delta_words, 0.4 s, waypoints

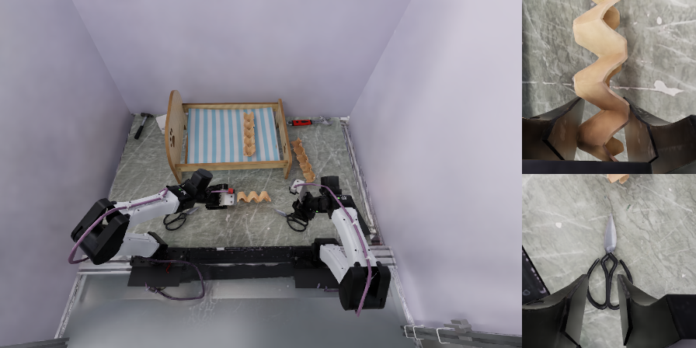R 192 881 356, -65 72 27, 44 6 90, 33. L -96 915 417, 69 68 26, 2 34 -94, 43. Camera 974, 5 86 51, 100 -6 0

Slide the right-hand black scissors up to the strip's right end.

R right 19 down 22 near 10 tipaway 2 cw 3 tipright 1 close 1 L left 1 down 21 near 8 tipnear 9 ccw 1 close 2
